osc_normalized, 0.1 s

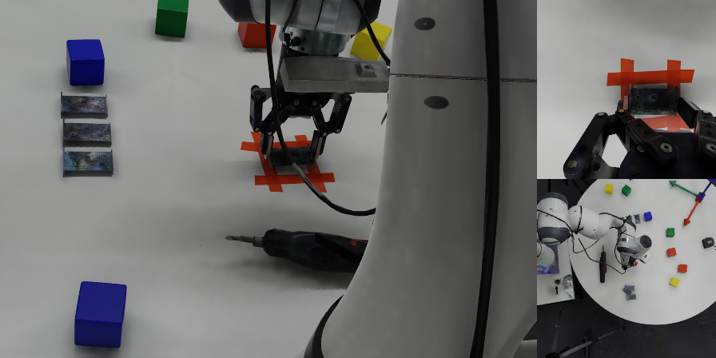R 563 -101 17, -24 -1 -97, 0 100 0, 63. Camera -121 205 701, 65 -27 -71, -19 -96 20

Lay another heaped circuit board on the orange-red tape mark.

[0.000, 0.000, 0.000, 0.000, 0.000, 0.000, 0.30]
